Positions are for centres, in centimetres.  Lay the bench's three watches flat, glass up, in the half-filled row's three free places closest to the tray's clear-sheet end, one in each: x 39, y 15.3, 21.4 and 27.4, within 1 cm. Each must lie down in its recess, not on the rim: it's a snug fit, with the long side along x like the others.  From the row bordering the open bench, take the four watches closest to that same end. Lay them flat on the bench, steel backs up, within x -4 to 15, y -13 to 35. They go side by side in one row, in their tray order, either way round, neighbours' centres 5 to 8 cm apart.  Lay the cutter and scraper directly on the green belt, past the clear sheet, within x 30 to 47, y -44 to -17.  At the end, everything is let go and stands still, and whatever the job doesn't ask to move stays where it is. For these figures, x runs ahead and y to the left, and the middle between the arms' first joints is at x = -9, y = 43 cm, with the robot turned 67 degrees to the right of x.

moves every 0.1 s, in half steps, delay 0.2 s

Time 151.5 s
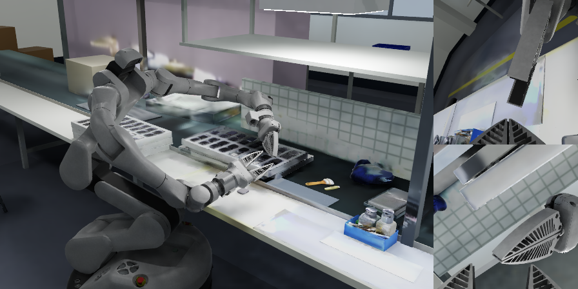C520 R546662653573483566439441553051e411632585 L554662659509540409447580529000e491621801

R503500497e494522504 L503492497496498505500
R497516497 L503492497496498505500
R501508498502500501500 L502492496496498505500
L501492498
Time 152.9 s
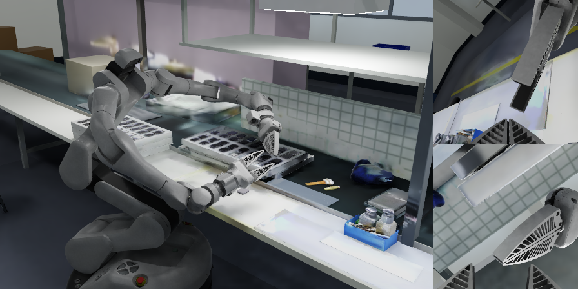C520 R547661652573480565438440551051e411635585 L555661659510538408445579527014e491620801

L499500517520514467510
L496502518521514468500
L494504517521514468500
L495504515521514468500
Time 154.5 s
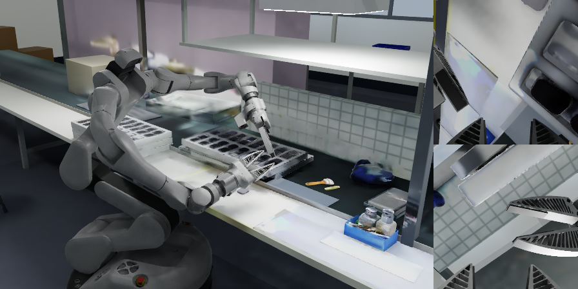C520 R547661652573480565438440551051e412635585 L553665670532568434535556575043e491611802

L498510508514508484500
L500510509515508478500
L496510509514508480500
L498512510513508482500
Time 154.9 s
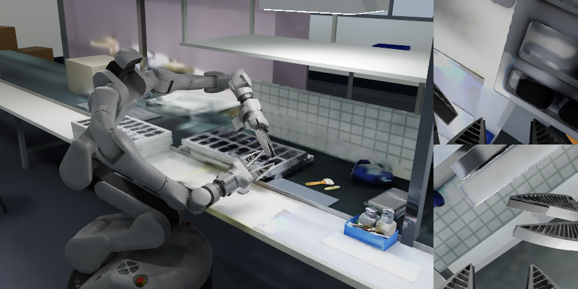C520 R547661652573480565438440551051e412635585 L552667672539569439548541577043e491610802

L502512510514508480500
L500512509513506482500
L498510508511506485500
L497510505510506487500
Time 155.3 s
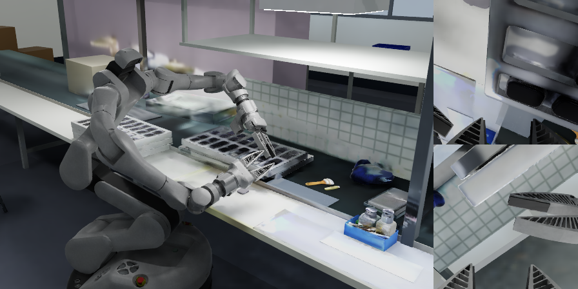C520 R547661652573480565438440551051e412635585 L552668673544569442555530578043e491610802

L500510504510504487500
L500510504510504487500
L500508504510506489500
L500508504508506488500
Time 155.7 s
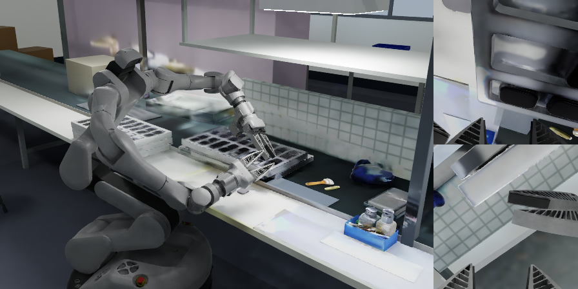C520 R547661652573480565438440551052e412635585 L552670673548568445560520577043e492611802

L503504503508504488500e502512496
L498508504509504491500
L498510504510504489500
L501510503508504488500
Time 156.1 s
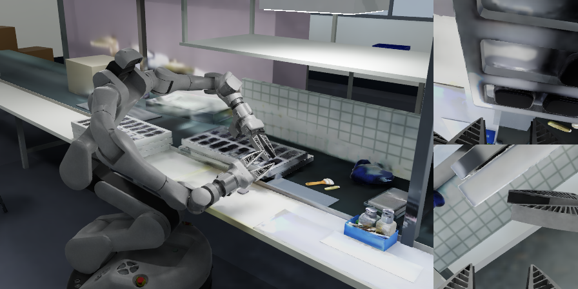C520 R547661652573480565438440551052e412635585 L552670674551568447564512576043e492612801

L501510503508504488500
L500510504510504489500
L500508504510504489500
L501504503506504492500
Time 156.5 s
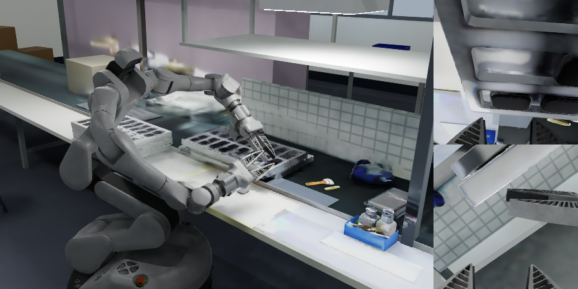C520 R547661652573480565438440551052e412635585 L552672674555566449567503575043e493613800

hold
hold
hold
L502506501
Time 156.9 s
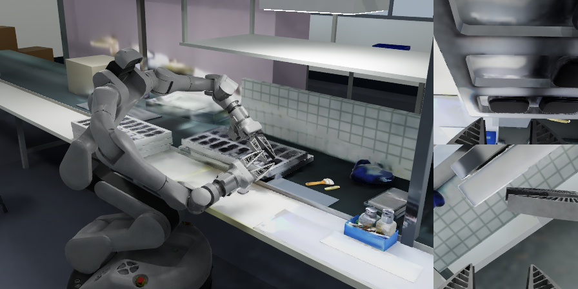C520 R547661652573480565438440551052e412635585 L552672674556566449568500574043e493614800

L502508501
L500510500
L500510500
L501508498
L503506499
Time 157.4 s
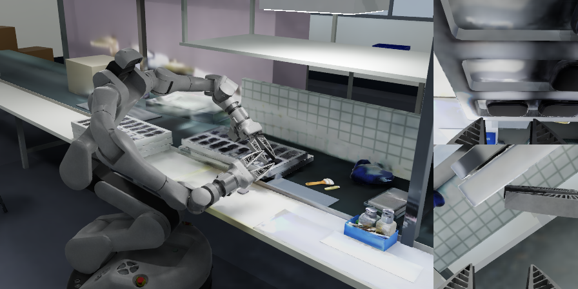C520 R547661652573480565438440551052e412635585 L552674674556566449568499574043e493614800

L503506499
L502508501
L500508500
L500504500
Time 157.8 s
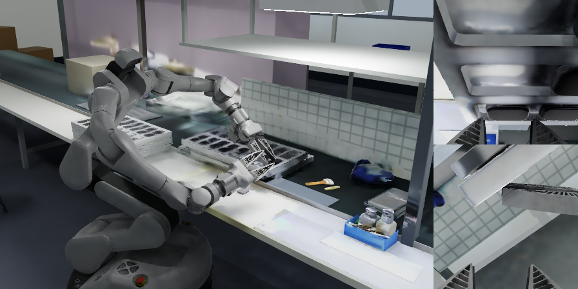C520 R547661652573480565438440551052e412635585 L552675674556566449568499573043e493615799

L500504500
L499506502
L499506502
L501504503
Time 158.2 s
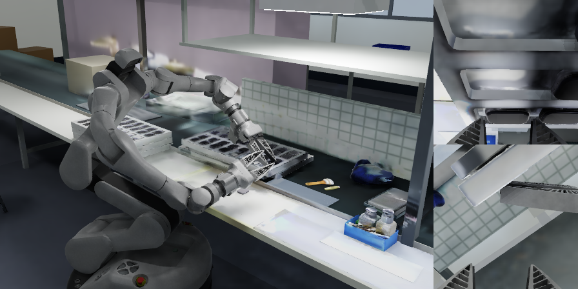C520 R547661652573480565438440551052e412635585 L552676674556566449568499574043e493615800

L502504501
L500506500
L499506502
L499504502
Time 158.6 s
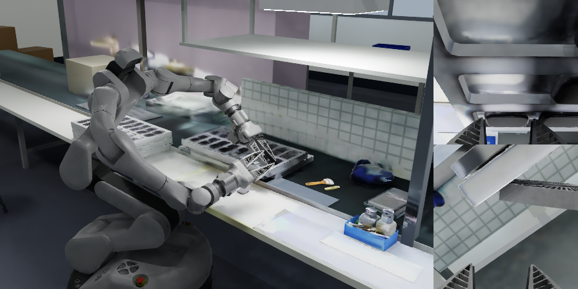C520 R547661652573480565438440551052e412635585 L552676674556566449568499574043e493615800

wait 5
L500502500
L500504500
hold
hold
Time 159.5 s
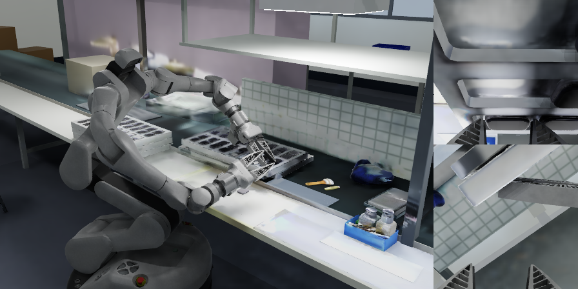C520 R547661652573480565438440551052e412635585 L552677675556565449568499574044e492615800

L500502500499500502495
L500502500499500502495
L499502502500500500492
L499502502500500500495
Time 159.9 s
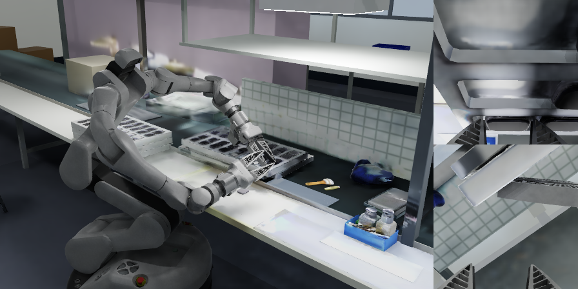C520 R547661652573480565438440551052e412635585 L552677674556565449568500574043e492616800

L500502500500500500495
L500502500500500500506
hold
hold
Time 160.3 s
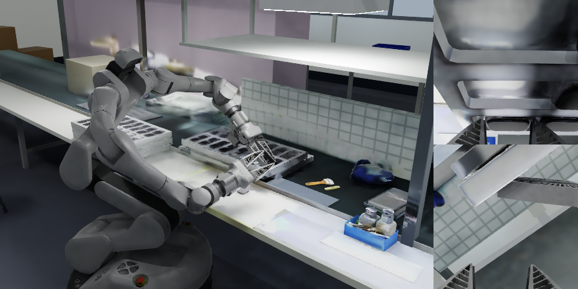C520 R547661652573480565438440551052e412635585 L552677674556565449568500574043e492615800

hold
L499482502
L499464502
L503460499492494512500
L503468497485488524500
L509472500480486528500
L508476497480486528500
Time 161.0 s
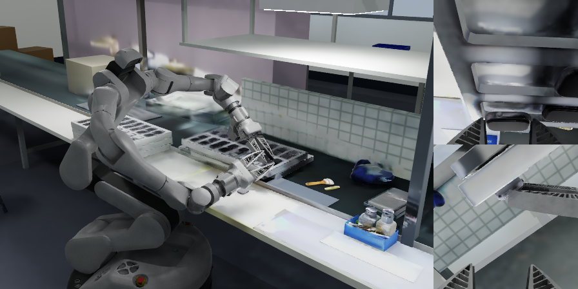C520 R547661652573480565438440551052e412635585 L550672674550568447564513576043e492613801

L509478495479486530500
L506478492478486529500
L509480491478486529500
L505486489479486530500
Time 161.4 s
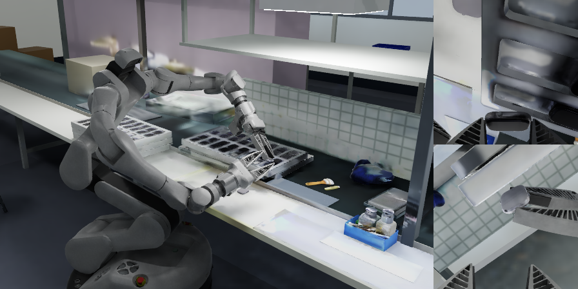C520 R547661652573480565438440551052e412635585 L551669673541570442553534578043e491612802

L508488488479486530500
L507488485479488530500
L506492483479486532500
L506492483479486532500
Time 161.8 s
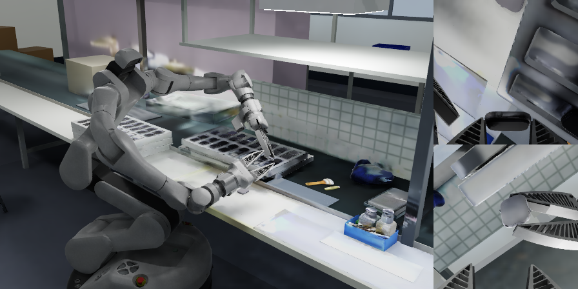C520 R547661652573480565438440551052e412635585 L552667671531569435535555576043e491612802

L506496483479488530500
L506496483479486530500e500526496
L504494482479486532500e500528496
L500504485480488533500
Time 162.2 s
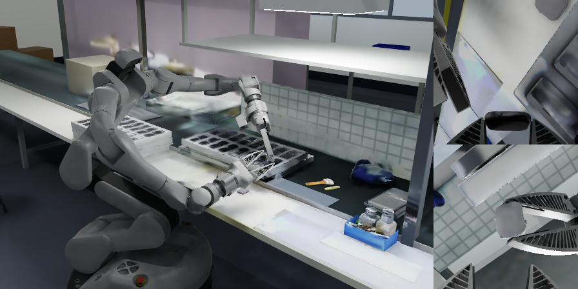C520 R547661652573480565438440551052e412635585 L553665667523565427515572568043e491615801

L505498485479488532500
L506492483479486530500
L504494491487492518500
L504490491487492518500
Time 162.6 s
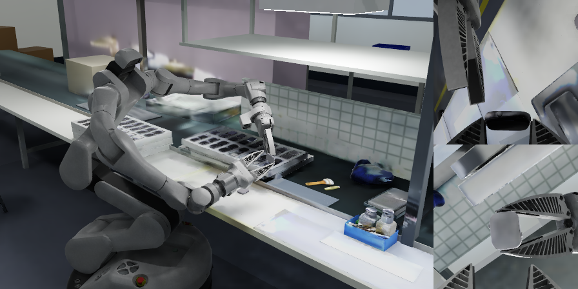C520 R547661652573480565438440551052e412635585 L553666664516558420491581558043e491619801

L504486486481488526500
L505486485479486530500
L504488486479486532500
L506486487479486532500
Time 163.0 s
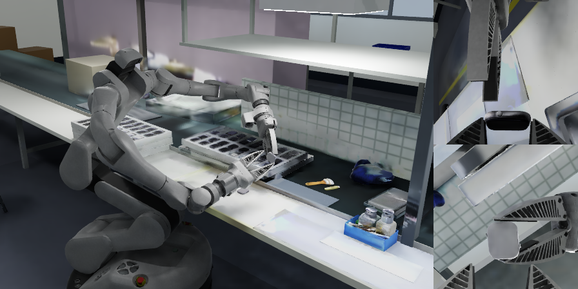C520 R547661652573480565438440551052e412635585 L553664661512550414470584545043e491622800

L507488490479488530500
L505486489479488530500
L506486487479486532500
L505492494487492518500e494522499
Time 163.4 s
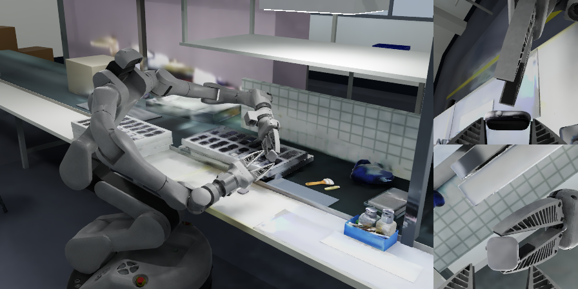C520 R547661652573480565438440551052e412635585 L554661659510539409448580529043e490626800

L503498499497498505500e496514498
hold
hold
hold
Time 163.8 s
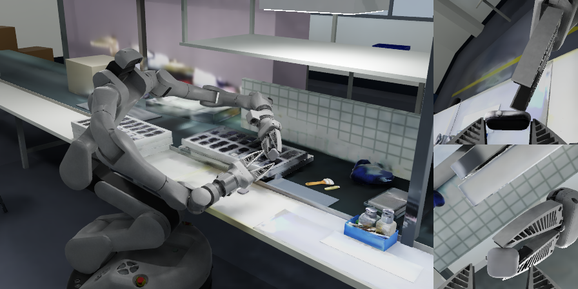C520 R547661652573480565438440551052e412635585 L554661658510537408443578525043e490628800

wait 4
R510496507
R517492515
R523490517
R523488517
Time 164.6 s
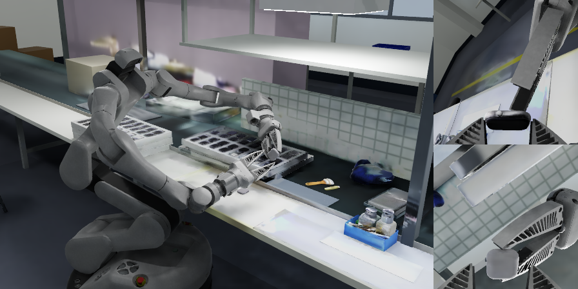C520 R548661654573480565438440551052e413635586 L554661658510537408443578525043e490628800

R518490513
R512492508
R508496502500500500495
R505496498500500500495
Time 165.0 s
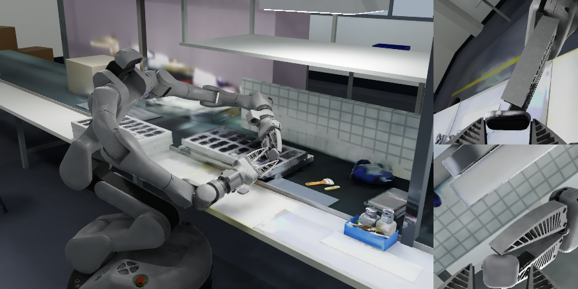C520 R551660657573480565438440551051e415635587 L554661658510537408443578525043e490628800

R503496499500500500492
R502496501500500500492e496506500
R502496501500500500492e496506500
R496510500499500502492
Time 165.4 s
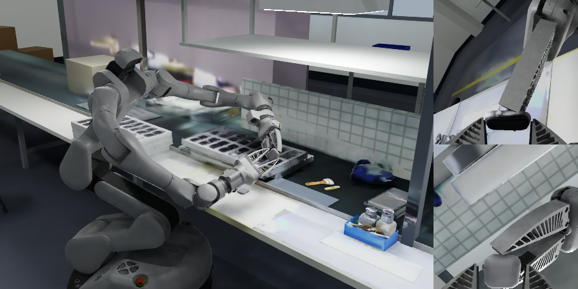C520 R553658656573479564438440551039e416635587 L554661658510537408443578525043e490628800

R497504501500500500492
R499500502500500500492
R499500502500500500495
R499500502500500500495
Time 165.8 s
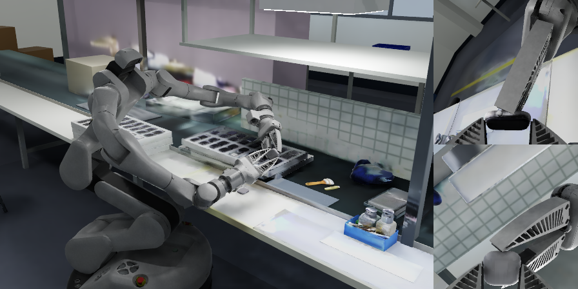C520 R552659656574479564439440551034e415636587 L554661658510537408443578526043e490628800

R500500500500500500506 L500500500500500500514
L500500500500500500513
L500500500500500500508
hold
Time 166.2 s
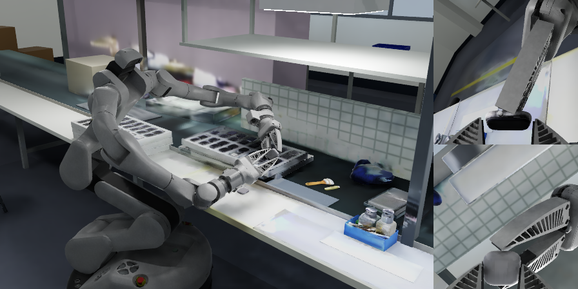C520 R552659656574480564439440551034e415636587 L554661658510537408443578526053e490628800

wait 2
R493500492493498501500 L503494503
R484502482487496505500 L506490507
R487496476487496505500 L506488507
R488498479482496505500 L503486508
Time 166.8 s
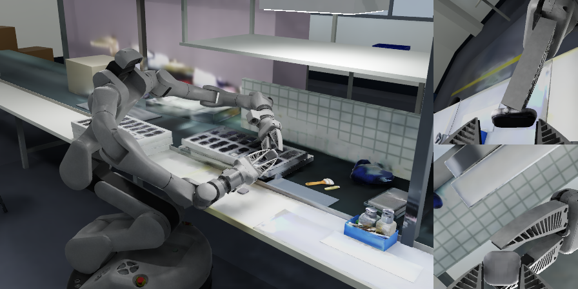C520 R550661655573484567439441553034e413634586 L555660659510537408443578525054e490628800

R485504484475494506500 L502482510
R487504485472492507500 L504480511
R488504488474492508500 L506482511
R489506490474492508500 L506482511
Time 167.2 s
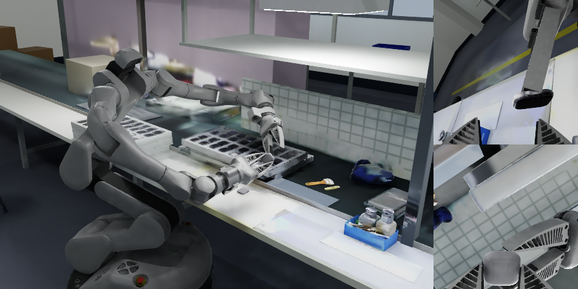C520 R546664652569502572439448560034e410626583 L557657661510537408443578525054e490626801

R490510493472492507500 L504480511
R493510497472492507500 L501486507
R492510498474492508500 L499494502
R492512498474492508500 L497498501
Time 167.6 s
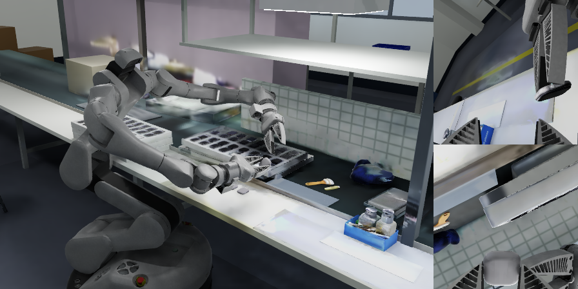C520 R544667652565518574439455565034e409620582 L558655663510537408443578525054e490625801

R494514499473492510500 L496498500
R495514502472492509500 L496498500
R494514504472492507500 L496498500
R493516506474492508500 L496498498
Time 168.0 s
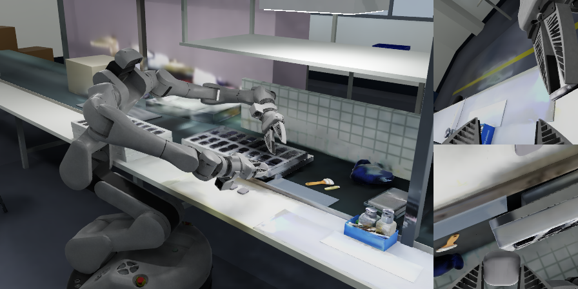C520 R542672651559537572438464569034e411614581 L558655663510537408443578525054e490625801

R493518506473490510500
R493518506472490509500
R497518501472492507500
R497518503472490507500
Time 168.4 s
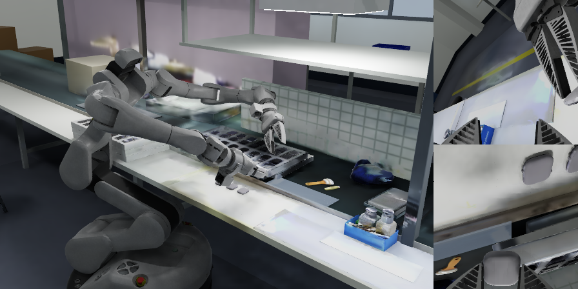C520 R540677652551554566436473572034e416607583 L558655663510537408443578526054e490625801

R494520504472490509500
R497520503472492509500
R497520503472492509500
R497520501472490509500
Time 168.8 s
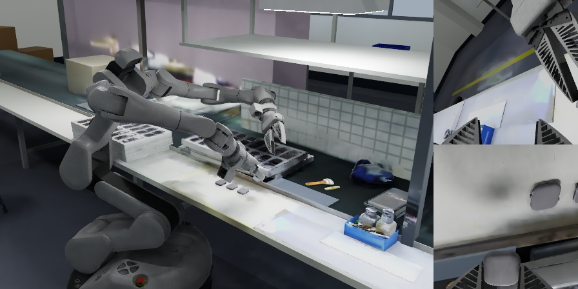C520 R539682653543569557433483572034e423600585 L558655663510537408443578526054e490625801

R497520501472490509500
R497520501472492509500
R497520501472492509500
R499520502472492509500
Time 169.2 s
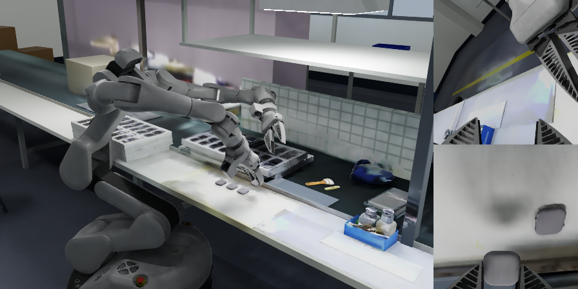C520 R537687653535582545429492570034e432593591 L557655663510537408443578526054e490625801

R499520502472490509500
R500522504484494506500
R499524506
R498528504
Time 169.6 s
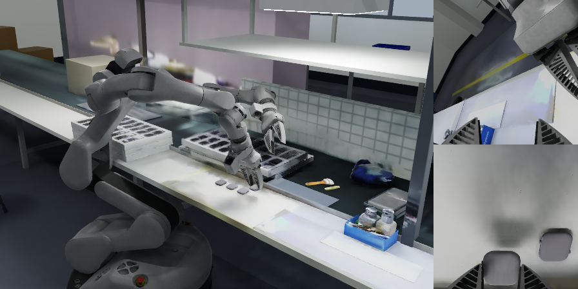C520 R537692653528591531426499567034e440589597 L557655663510537408443578526054e490625801

R497530505
R495532506
R493532506
R496522505
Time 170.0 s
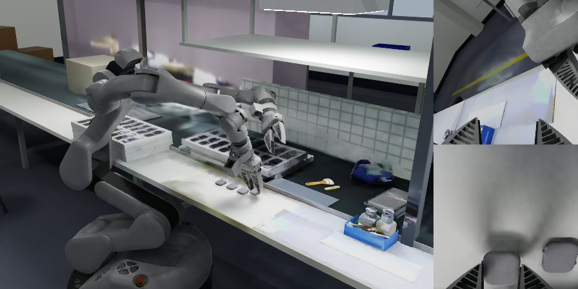C520 R537698653528591531426500567034e442591598 L557655663510537408443578526054e490625801

R499514502
R500508500501500498514
R500504500501500498514
R500502500500500500509
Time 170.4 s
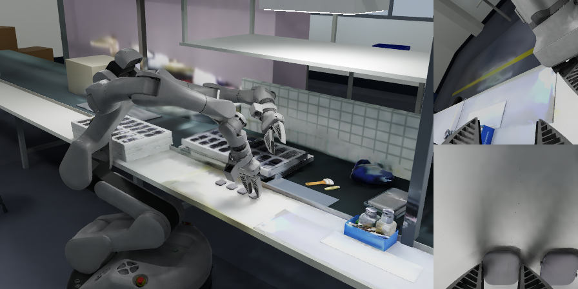C520 R536700654528591531426500567042e442593598 L557655663510537408443578526054e490625801

hold
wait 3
R497490497
R494478495
R494468493
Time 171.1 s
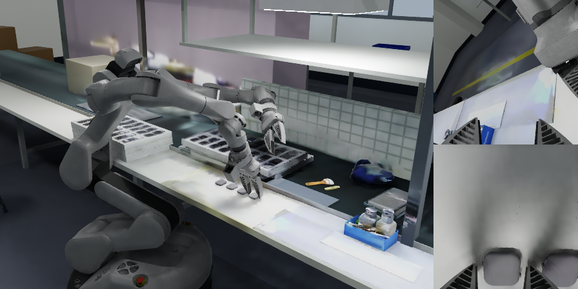C520 R536700653528591531426500567046e441592598 L557655663510537408443578526054e490625801

R493468492
R493468492
R493468492
R493470492
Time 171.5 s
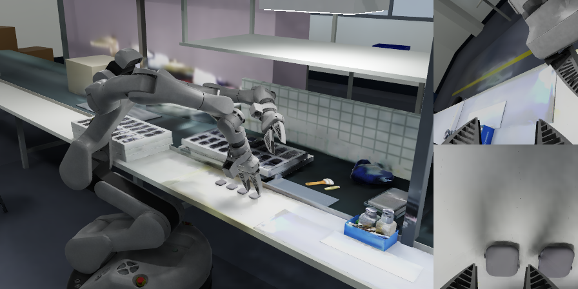C520 R535694652528591531426500567046e439589597 L557655663510537408443578526054e490625801

R494474493
R494476495
R494476495
R494478495
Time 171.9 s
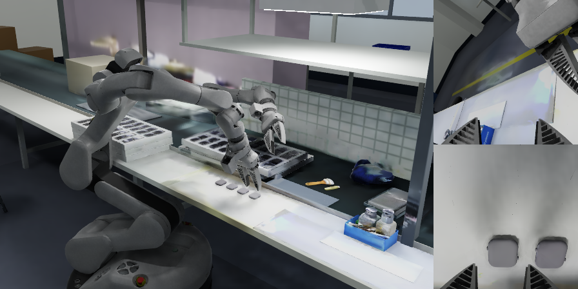C520 R534690651528591531426500567046e438587596 L557655663510537408443578526054e490625801

R495480496
R495482496
R495482496
R495484496
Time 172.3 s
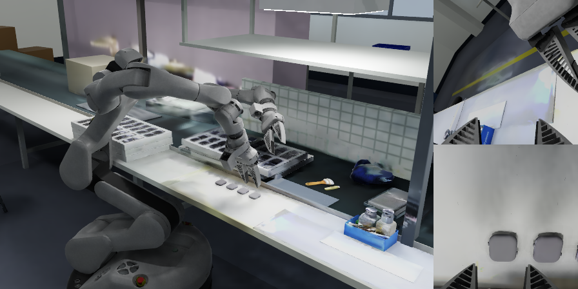C520 R533686650528591531426500567046e436585596 L557655663510537408443578526054e490625801

R495486496
R495488496
R495488496
R496490498
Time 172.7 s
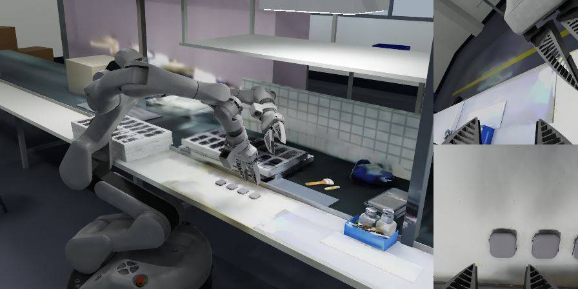C520 R532684649528591532426500567046e435584596 L557655663510537408443578526054e490625801

R497490497
R497490497
R497490497
R497492497
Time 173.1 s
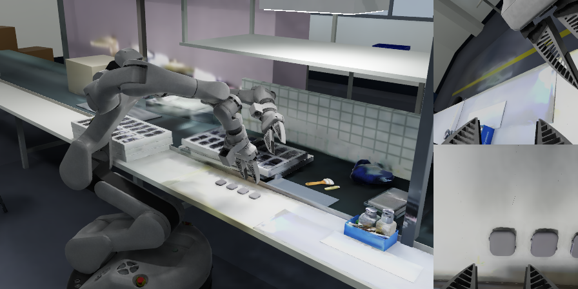C520 R532682649528591532426499567046e435583595 L557655663510537408443578526054e490625801

R496494498
R496494498
R497492497
R497492497
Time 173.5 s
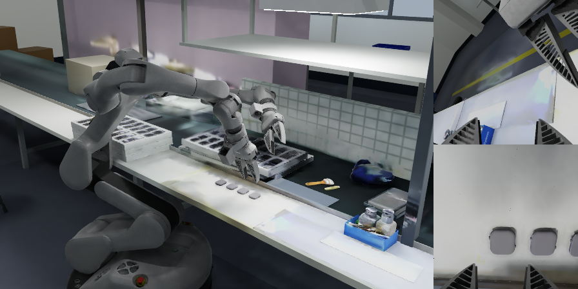C520 R532681649528591532426500567046e434583595 L557655663510537408443578526054e490625801

R497492497
R497492497
R497494497
R497494497
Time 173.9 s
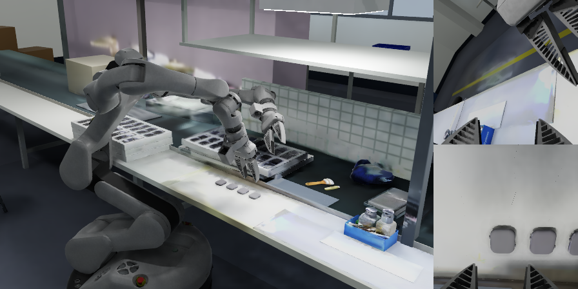C520 R532680649528591532426500567046e434582595 L557655663510537408443578526054e490625801

R496492498
R498494499
R498496499
R498496499
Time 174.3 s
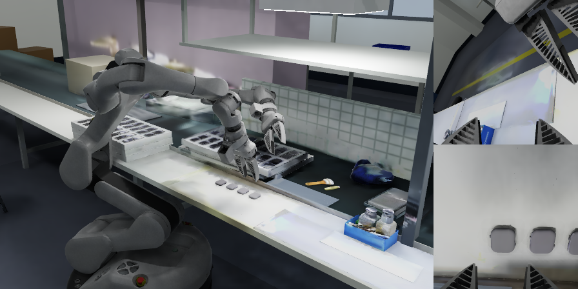C520 R531680648528591531426500567046e434582595 L557655663510537408443578526054e490625801

hold
hold
hold
hold
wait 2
